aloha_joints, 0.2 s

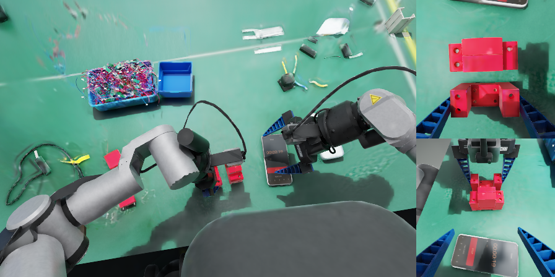R joints -28 -60 32 -88 75 -71 3, 321 -169 110, -10 68 -72, 99 15 0, 101. L joints -40 30 -54 -102 49 74 108, 300 0 40, 5 -34 -94, -99 -14 0, 90. Camera 141 25 873, 30 -3 -95, -10 -99 0
[-0.707, 0.515, -0.946, -1.774, 0.849, 1.298, 1.889, 0.89, -0.486, -1.046, 0.556, -1.541, 1.307, -1.234, 0.050, 1.00]

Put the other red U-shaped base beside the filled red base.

[-0.706, 0.515, -0.946, -1.774, 0.849, 1.298, 1.889, 0.53, -0.486, -1.046, 0.556, -1.541, 1.307, -1.234, 0.050, 1.00]
